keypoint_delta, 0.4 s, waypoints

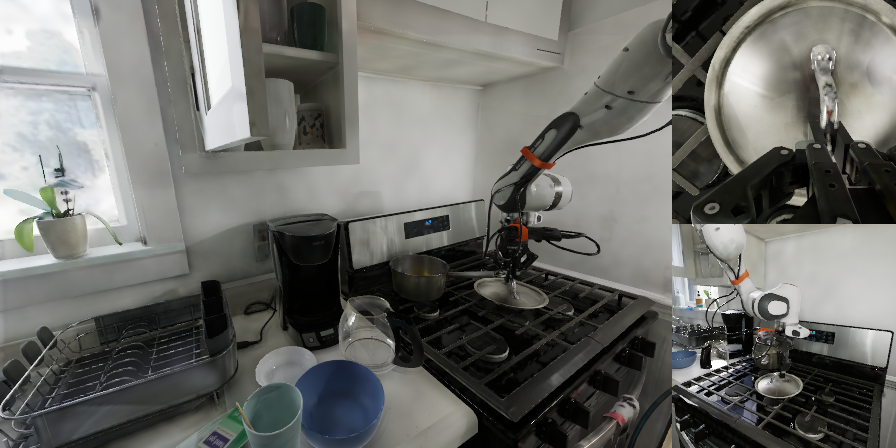R 527 374 780, -3 100 -5, -97 -1 25, 13. Camera 481, -1 23 97, 100 4 0

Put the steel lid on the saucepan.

R477446597491499502516500496
